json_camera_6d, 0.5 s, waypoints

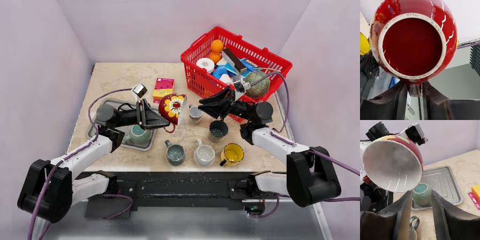R 83 -60 665, -94 -32 -8, 18 -72 67, 30. L -50 6 632, 99 -15 -4, -8 -25 -97, 20. Camera 855, 0 -48 -88
{"right": {"position": [0.083, -0.060, 0.665], "rotation": [0.274, -0.621, -0.734, 0.182, -0.716, 0.674], "gripper": 0.030}, "left": {"position": [-0.050, 0.006, 0.632], "rotation": [-0.131, -0.958, 0.256, -0.080, -0.247, -0.966], "gripper": 0.020}}

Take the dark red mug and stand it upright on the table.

{"right": {"position": [0.083, -0.060, 0.665], "rotation": [0.276, -0.624, -0.731, 0.186, -0.711, 0.678], "gripper": 0.031}, "left": {"position": [-0.050, 0.005, 0.630], "rotation": [-0.131, -0.961, 0.243, -0.082, -0.234, -0.969], "gripper": 0.000}}
